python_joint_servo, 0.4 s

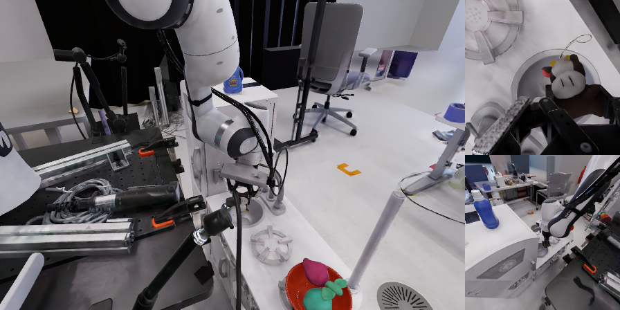R joints -3 74 10 -92 -27 158 -28, 548 99 95, -10 0 -99, -81 58 8, 51. Camera 301 -487 701, 29 78 -55, 94 -34 0
arm.servo_j([-0.050, 1.292, 0.175, -1.614, -0.470, 2.758, -0.491])
arm.gripper.move(0.051)

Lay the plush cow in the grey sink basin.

arm.servo_j([-0.031, 1.542, 0.230, -1.310, -0.491, 2.733, -0.673])
arm.gripper.move(0.010)
